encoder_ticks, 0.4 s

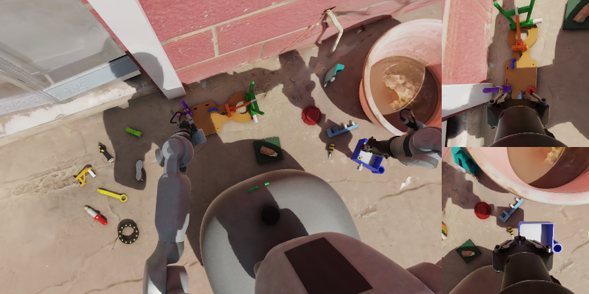R joints 12 1 -99 108 145 -9 28, 195 -410 140, 6 12 -99, -71 -69 -12, 3. L joints 52 -68 -7 -84 55 19 58, 488 165 94, 37 -16 -91, -93 -7 -36, 23. Camera 312 99 1142, 5 -2 -100, -32 -95 0
2183,2054,920,3282,3697,1942,2369,3,2636,1269,1970,1094,2676,2266,2712,23

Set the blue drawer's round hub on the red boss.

2217,2013,956,3288,3724,1863,2337,0,2638,1276,1935,1060,2609,2267,2789,23
